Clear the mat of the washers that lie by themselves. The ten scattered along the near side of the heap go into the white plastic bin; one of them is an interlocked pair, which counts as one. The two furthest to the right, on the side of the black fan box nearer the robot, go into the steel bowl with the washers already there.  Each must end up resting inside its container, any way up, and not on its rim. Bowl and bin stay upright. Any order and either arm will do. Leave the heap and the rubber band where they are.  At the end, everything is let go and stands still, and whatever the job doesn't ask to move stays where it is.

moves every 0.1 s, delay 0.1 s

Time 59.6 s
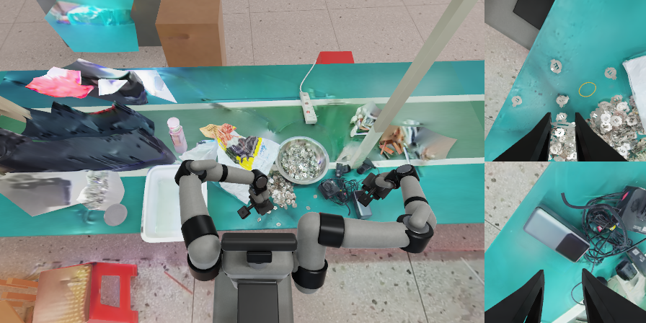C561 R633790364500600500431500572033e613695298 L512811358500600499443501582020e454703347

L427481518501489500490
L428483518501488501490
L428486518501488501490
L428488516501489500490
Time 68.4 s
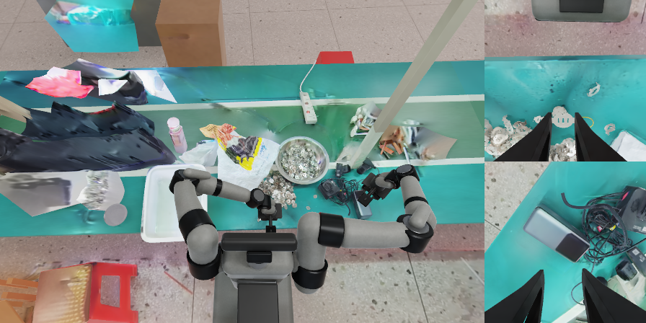C561 R633790364500600500431500572033e613695298 L521816351501600500400501501020e447715346

L431476527
L431477526
L430480525
L429482525501499501490
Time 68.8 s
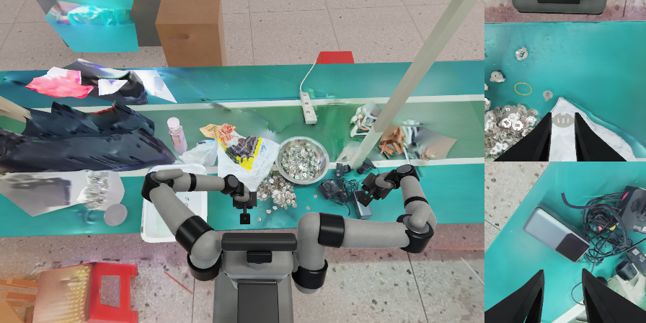C561 R633790364500600500431500572033e613695298 L495808360501600499400501500019e432701336

L427486528
L428488527501499501490
L430493526
L432496527
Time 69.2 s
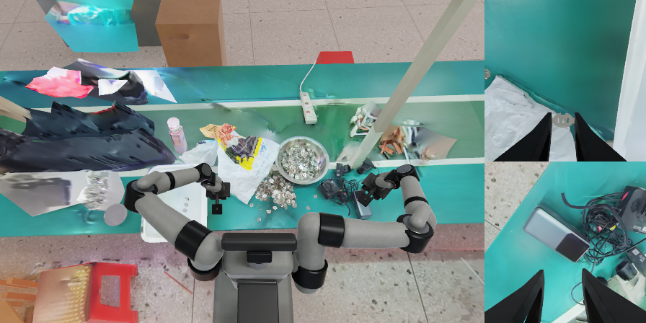C561 R633790364500600500431500572033e613695298 L466804370500600499400500501019e425695327

L433506527501500501490
L435515526
L443532520e497531512
L451542520e501540517
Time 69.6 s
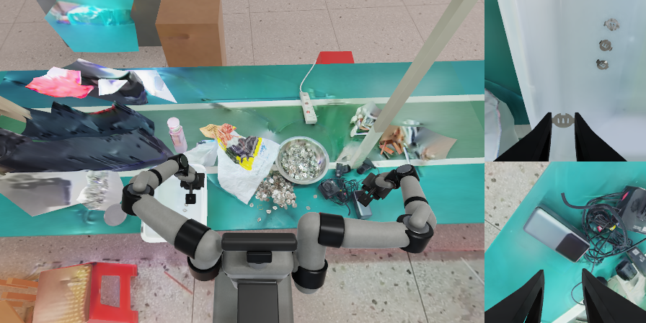C561 R633790364500600500431500572033e613695298 L439809383498600502400498501019e424700328

L467549512
L478550506
L494541503
L502531504
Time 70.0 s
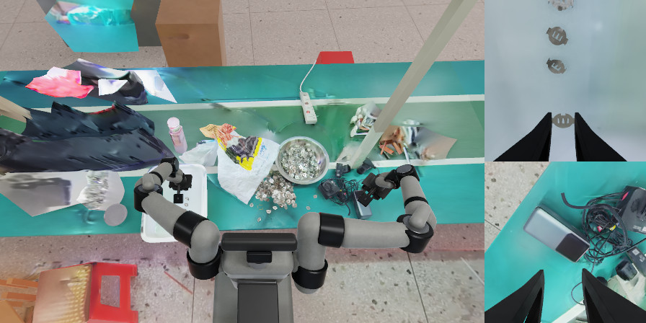C561 R633790364500600500431500572033e613695298 L427827387498600499400498501020e426714334

L503520503
L502512504
L500504503
L500500504
